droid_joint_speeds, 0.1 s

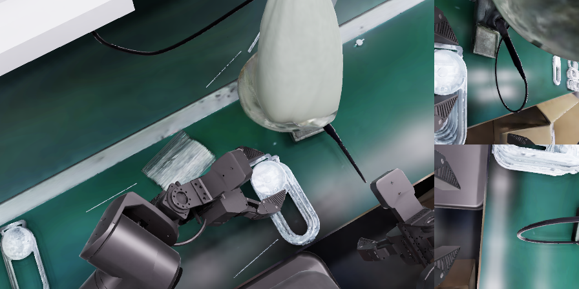R joints 73 -33 -43 -159 -92 68 -44, 103 -320 50, 20 -1 -98, 8 -100 2, 82. L joints -33 21 -58 -127 13 67 -35, 289 -176 117, 4 -74 -67, -100 0 -5, 71. Camera 146 11 1051, 25 -14 -96, -49 -87 0

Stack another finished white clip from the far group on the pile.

[0.00, 0.00, 0.00, 0.00, 0.00, 0.00, 0.00, 0.24, -0.01, -0.11, -0.06, 0.11, -0.04, -0.01, 0.05, 0.47]
